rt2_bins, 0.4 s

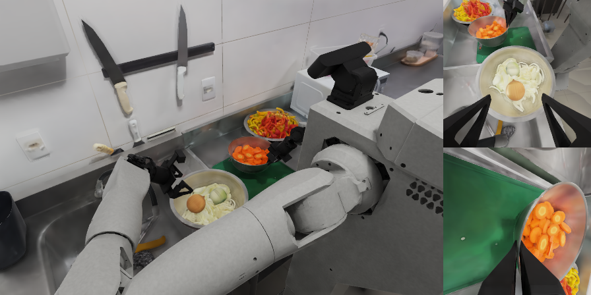R 438 -136 320, 38 36 -85, 89 12 44, 4. L 437 289 450, -10 -73 -68, -99 14 0, 90. Camera -194 569 1140, 64 -45 -62, -58 -81 -1

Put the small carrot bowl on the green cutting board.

0 122 125 112 128 135 128 255 128 128 128 128 128 128 1
